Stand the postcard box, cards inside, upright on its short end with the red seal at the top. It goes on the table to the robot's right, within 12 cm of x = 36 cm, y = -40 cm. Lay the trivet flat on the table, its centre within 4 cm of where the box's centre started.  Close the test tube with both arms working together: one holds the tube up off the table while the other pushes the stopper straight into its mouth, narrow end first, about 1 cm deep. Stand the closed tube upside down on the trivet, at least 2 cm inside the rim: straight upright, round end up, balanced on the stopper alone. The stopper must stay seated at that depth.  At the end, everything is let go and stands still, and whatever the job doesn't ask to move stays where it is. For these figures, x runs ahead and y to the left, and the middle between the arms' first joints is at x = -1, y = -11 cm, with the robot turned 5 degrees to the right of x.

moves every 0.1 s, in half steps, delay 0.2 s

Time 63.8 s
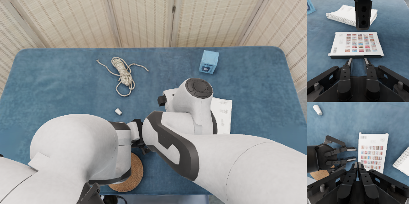C567 R510694299481598493594520526001e547556218 L501714299572567518524500403028e458567240

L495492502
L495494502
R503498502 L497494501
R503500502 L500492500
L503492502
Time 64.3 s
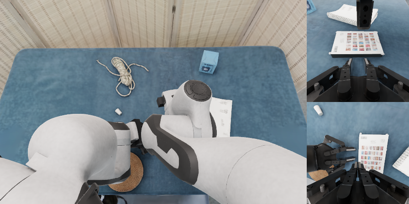C567 R509693299482598495594519527001e547556218 L500714299571567518525500403028e458567240

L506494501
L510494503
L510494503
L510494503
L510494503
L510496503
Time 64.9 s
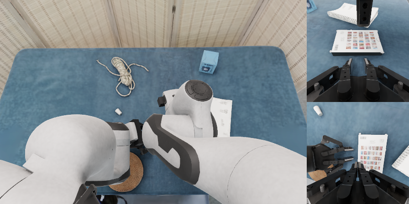C567 R510693299482598495595519527001e547556218 L499714299571568519525500403028e457566239

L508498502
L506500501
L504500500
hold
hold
